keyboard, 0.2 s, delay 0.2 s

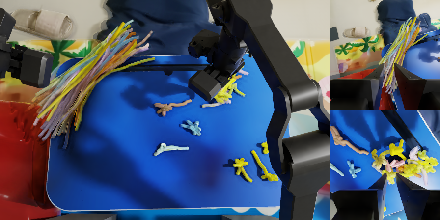R 125 652 254, -3 99 -16, 67 14 73, 17. L -285 523 253, 13 89 43, 96 -1 -27, 18. Camera 716, -1 96 27, 100 1 0

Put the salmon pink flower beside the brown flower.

R> a1 f5 s1
